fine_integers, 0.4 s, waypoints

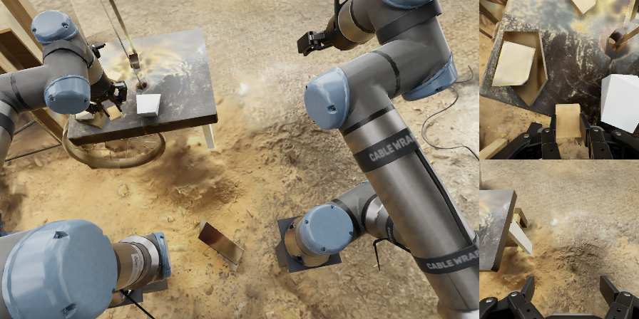R 380 -350 924, 47 1 -88, 0 -100 -1, 87. L 442 213 729, 4 3 -100, 29 -96 -1, 34. Camera -88 -70 1455, 39 -7 -92, -18 -98 0
37959,-35018,92446,-30362,-6,-7501,8729,44226,21294,72857,-30871,-4642,-738,3377

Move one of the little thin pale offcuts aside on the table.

37960,-35017,92449,-30361,-7,-7501,8734,46589,22016,70754,-30875,-4668,-787,0
